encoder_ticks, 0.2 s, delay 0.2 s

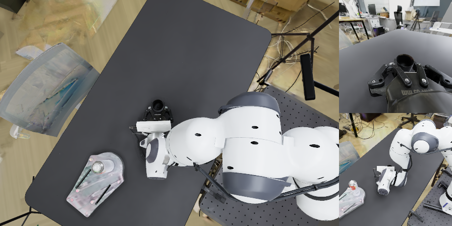R joints 17 42 9 -122 -95 107 -19, 559 29 33, 53 -77 -34, -82 -57 0, 53. Camera 382 203 973, 11 -17 -98, -84 -55 0
2238,2526,2152,656,963,3270,1833,53

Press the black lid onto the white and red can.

2181,2366,2164,582,1031,3407,1714,13
